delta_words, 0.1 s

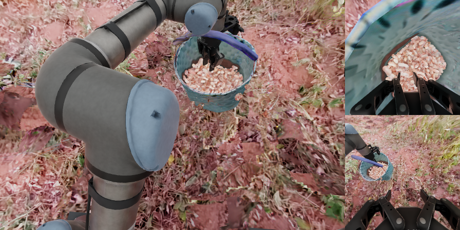R 388 328 268, 2 86 51, 100 1 -6, 88. L 126 616 558, 4 99 -10, 49 -11 -86, 41. Camera 813, -3 88 48, 100 3 0

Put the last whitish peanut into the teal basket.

L right 1 up 3 open 1
